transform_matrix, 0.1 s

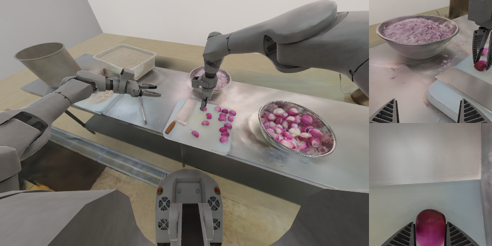R 594 -103 52, 0 1 -100, 90 -44 0, 35. L 637 204 158, 38 -80 -47, -91 -42 0, 75. Base. Head 0 54. Camera 50 26 626, 58 0 -81, 0 -100 -1
right matrix: 0.436 0.900 0.001 0.594 0.900 -0.436 0.008 -0.103 0.008 -0.003 -1.000 0.052; gripper: 0.035
left matrix: 0.196 -0.906 0.376 0.637 -0.426 -0.424 -0.799 0.204 0.883 -0.003 -0.469 0.158; gripper: 0.075
base: 0.000 0.000 0.000
head: -0.001 0.944

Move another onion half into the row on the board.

right matrix: 0.437 0.899 0.002 0.594 0.899 -0.437 0.008 -0.102 0.008 -0.001 -1.000 0.050; gripper: 0.048
left matrix: 0.198 -0.906 0.375 0.637 -0.426 -0.424 -0.799 0.204 0.883 -0.001 -0.470 0.158
base: 0.000 0.000 -0.001
head: 0.000 0.943
